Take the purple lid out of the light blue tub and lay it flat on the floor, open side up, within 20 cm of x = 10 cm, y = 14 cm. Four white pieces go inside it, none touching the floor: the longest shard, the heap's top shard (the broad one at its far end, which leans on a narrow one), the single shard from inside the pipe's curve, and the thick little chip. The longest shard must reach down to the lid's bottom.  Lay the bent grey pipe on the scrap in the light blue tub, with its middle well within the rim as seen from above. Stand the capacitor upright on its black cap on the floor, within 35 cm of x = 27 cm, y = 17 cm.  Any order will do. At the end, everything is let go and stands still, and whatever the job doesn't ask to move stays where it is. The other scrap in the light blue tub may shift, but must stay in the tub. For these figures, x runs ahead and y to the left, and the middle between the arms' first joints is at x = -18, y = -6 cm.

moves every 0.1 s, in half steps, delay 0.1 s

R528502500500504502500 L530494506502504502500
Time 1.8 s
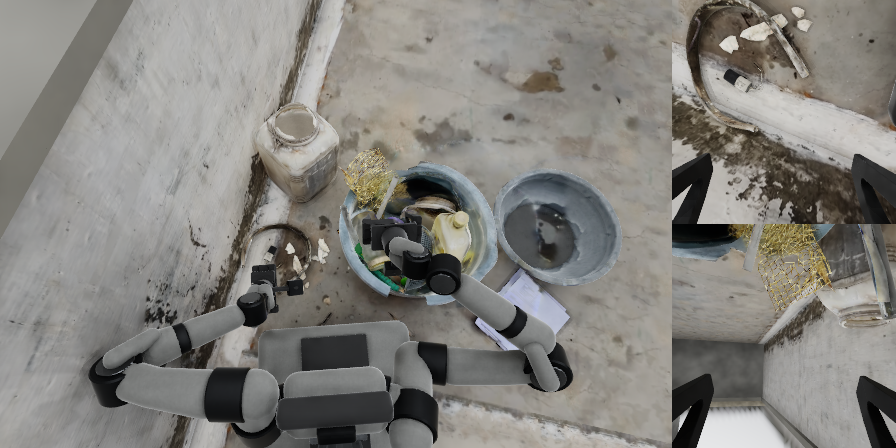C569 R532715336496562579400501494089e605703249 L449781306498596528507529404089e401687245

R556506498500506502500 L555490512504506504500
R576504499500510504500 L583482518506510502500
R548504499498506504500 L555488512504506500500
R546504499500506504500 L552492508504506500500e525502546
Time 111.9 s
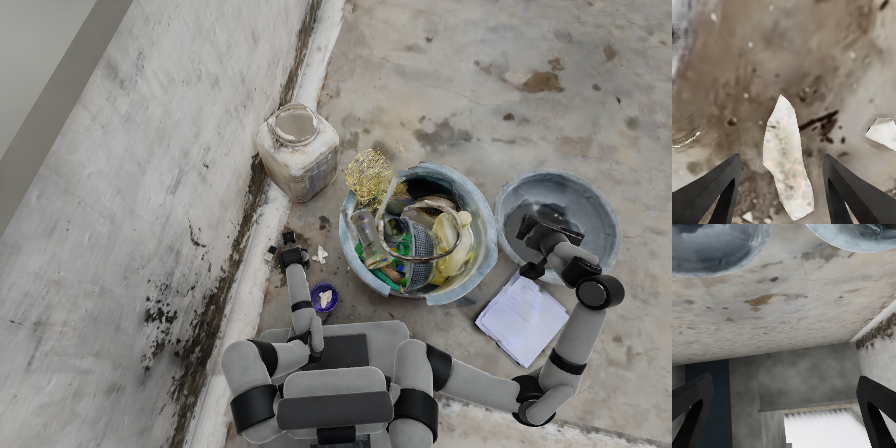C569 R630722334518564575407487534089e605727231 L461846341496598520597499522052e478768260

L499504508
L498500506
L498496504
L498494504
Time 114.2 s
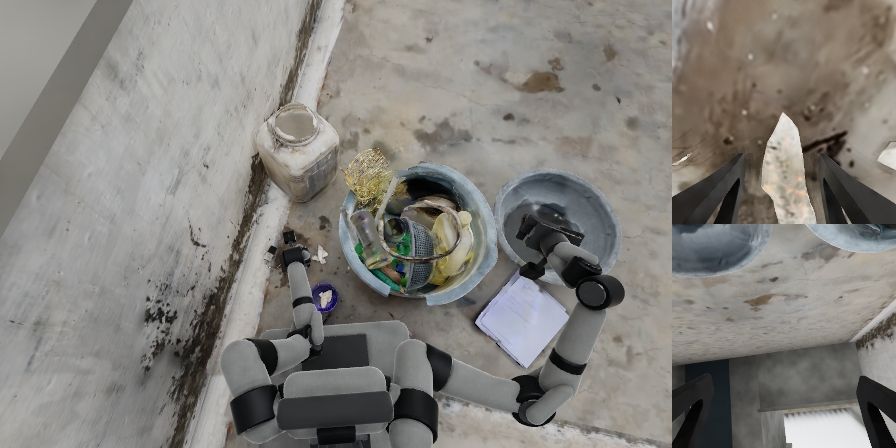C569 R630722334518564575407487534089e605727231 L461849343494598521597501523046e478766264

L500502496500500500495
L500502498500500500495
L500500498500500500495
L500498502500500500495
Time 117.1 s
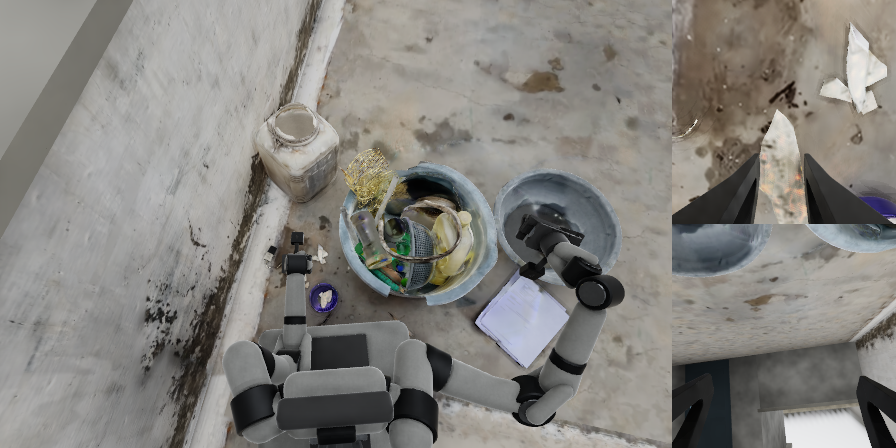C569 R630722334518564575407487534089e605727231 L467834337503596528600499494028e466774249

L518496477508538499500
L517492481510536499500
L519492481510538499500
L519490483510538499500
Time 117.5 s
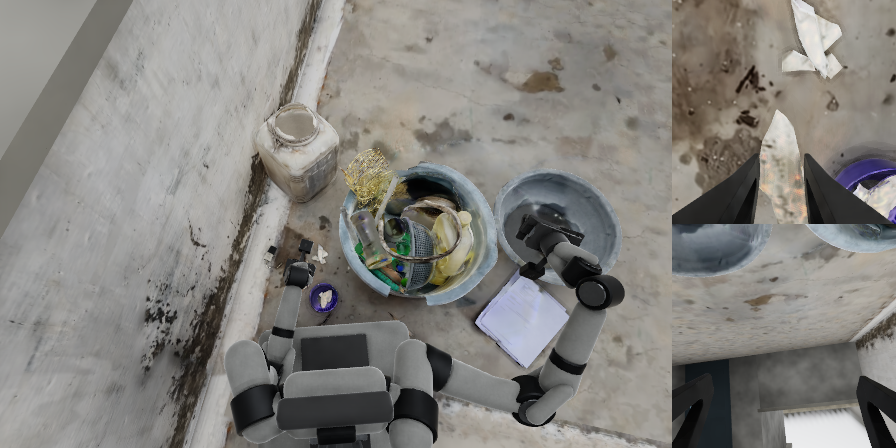C569 R630722334518564575407487534089e605727231 L472834332512595530595498468028e452775242

L519492481510538499500
L519492483510538499500
L521490483510538499500
L521490483510538499500
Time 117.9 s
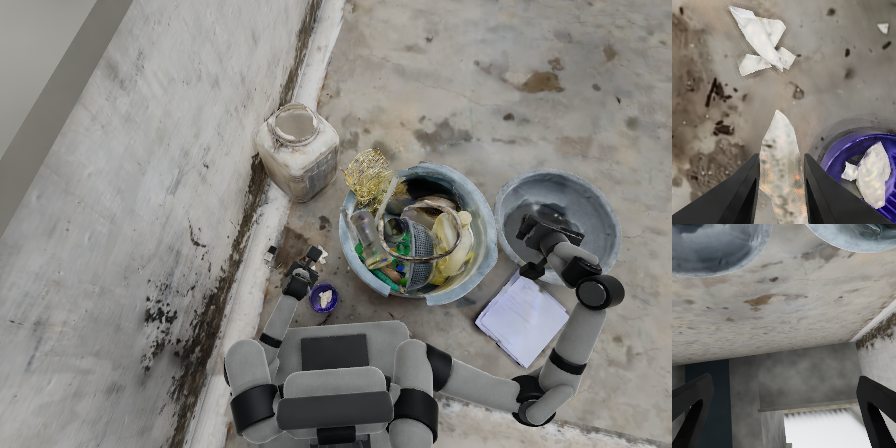C569 R630722334518564575407487534089e605727231 L476833328522592532582500443028e440773238

L521490481510540497500
L521490481510540497500
L519490481510538499500
L523490482510538499500
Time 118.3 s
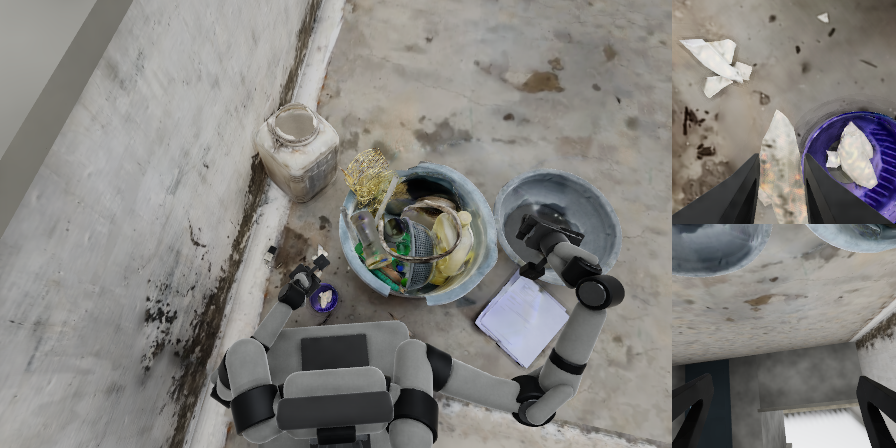C569 R630722334518564575407487534089e605727231 L481831324532590530564503423028e429768237

L521490483510538499500
L521490483510538499500e457464515
L519488483510538499500e461464517
L519492483510538499500
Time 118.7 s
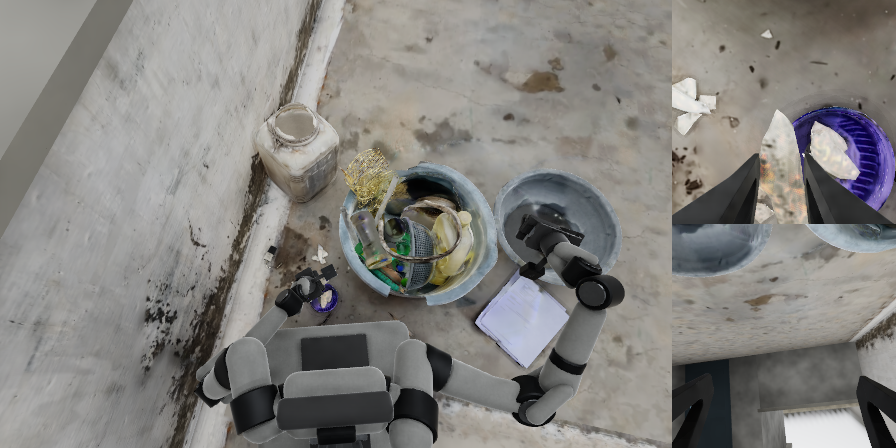C569 R630722334518564575407487534089e605727231 L487829319542587526540508409028e421762238

L520500477508536499500
L511504485506522500500
L505508490504514502500
L511508491504512500500
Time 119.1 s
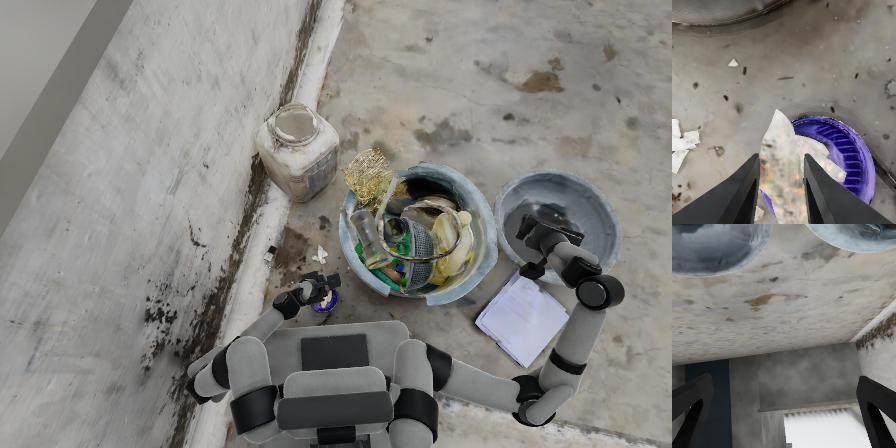C569 R630722334518564575407487534089e605727231 L492829315548585521521512403028e417758240

L513510487502512500500
L509510489502510500500
L507508492502510500500
L504506494502508500500
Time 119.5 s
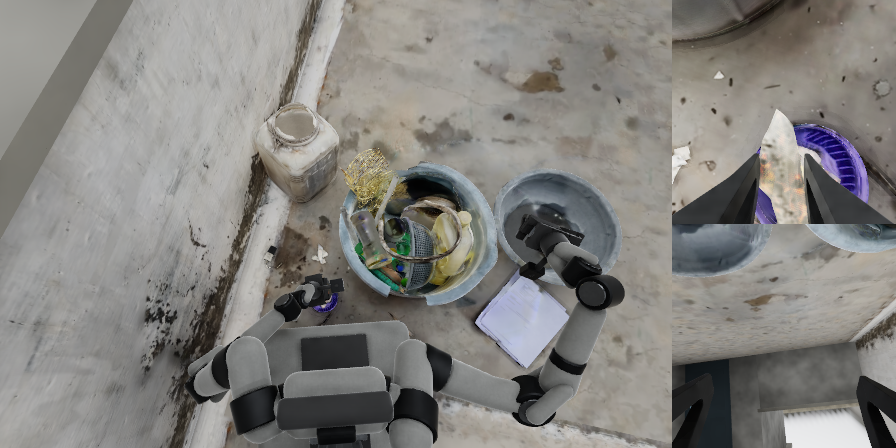C569 R630722334518564575407487534089e605727231 L495830313550585518514513402028e417758240

L505506492502508502500
L507506492502508500500
L504506496502506500500
L498504500
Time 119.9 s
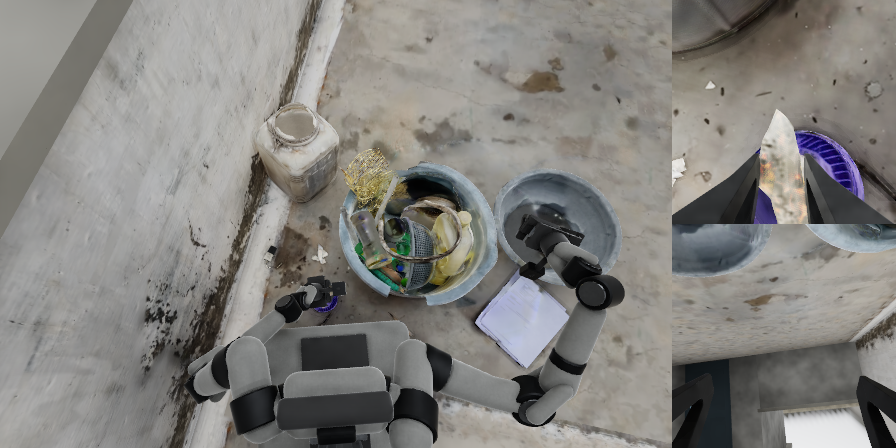C569 R630722334518564575407487534089e605727231 L496830312551585517509514401028e417758240

hold
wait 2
L500518498
L500532496
L500530498
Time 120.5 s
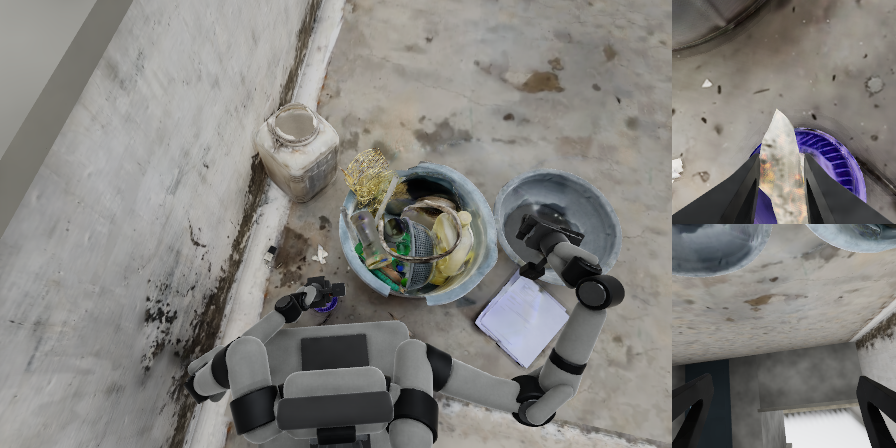C569 R630722334518564575407487534089e605727231 L495833311550585516508514401028e417758240

L508520501
L508516505
L504516502
L502514502
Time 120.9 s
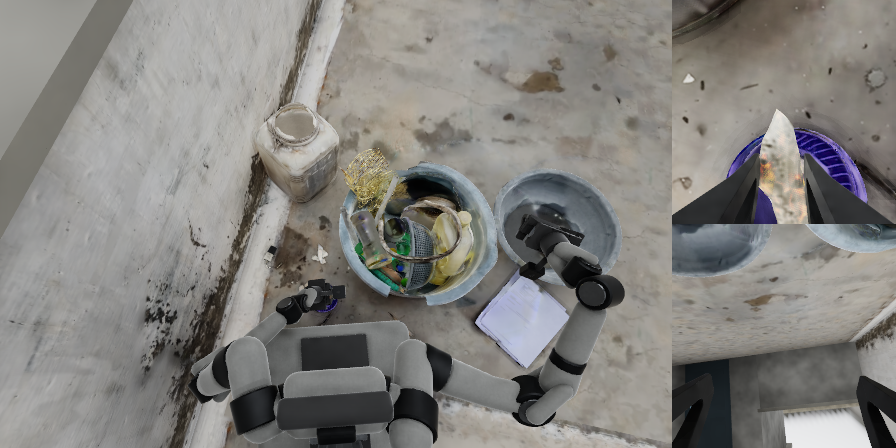C569 R630722334518564575407487534089e605727231 L496838310550585515507514401028e419759240

L502512504
L504508506
L504508506
L503510508
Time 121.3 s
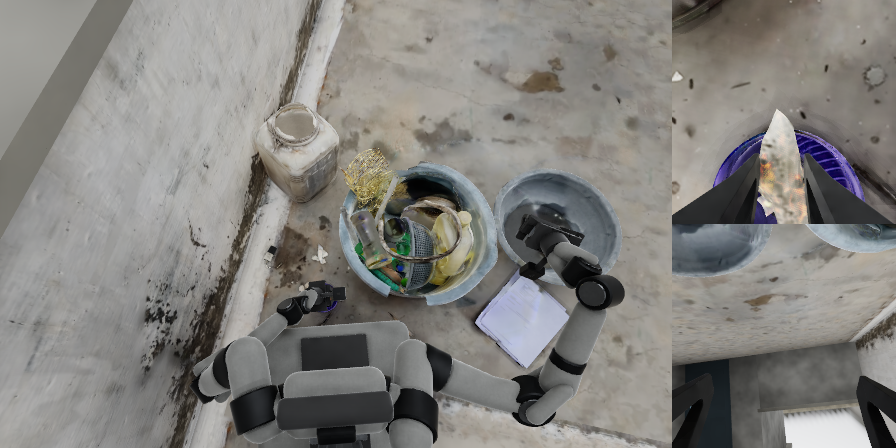C569 R630722334518564575407487534089e605727231 L496840309550585515507513401028e420760240

L500510506
L499504508502498500514
L499498510504498500511
L499498510502498498506
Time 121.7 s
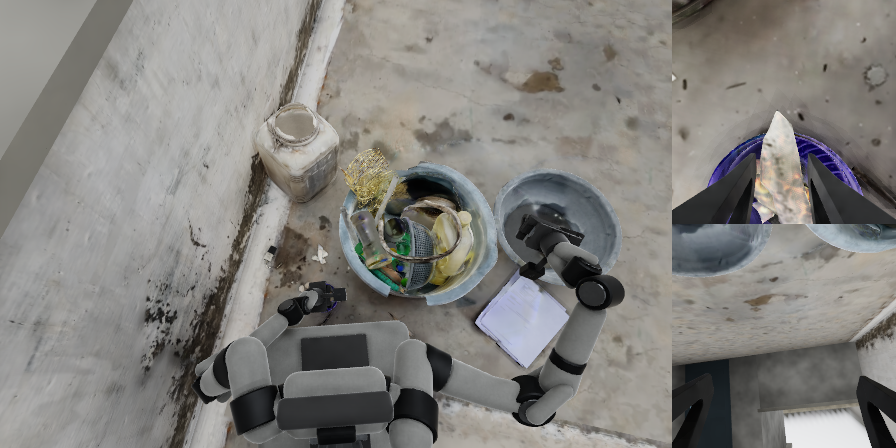C569 R630722334518564575407487534089e605727231 L496842309550585515507513401036e421761240

L499498508
L497498508
L498500506
hold
